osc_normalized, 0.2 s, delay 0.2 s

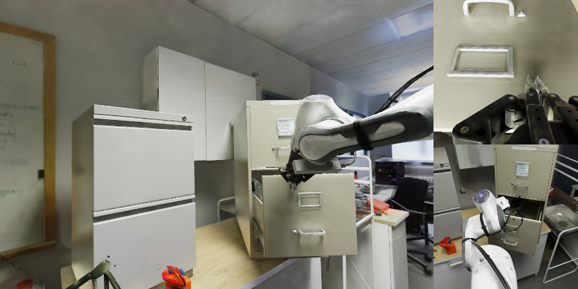R 528 -152 393, 49 -32 -81, 55 83 0, 2. Camera 45 525 531, 82 -57 3, -57 -82 -2

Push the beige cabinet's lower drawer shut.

[0.136, -0.088, 0.002, -0.032, -0.045, 0.001, 0.95]
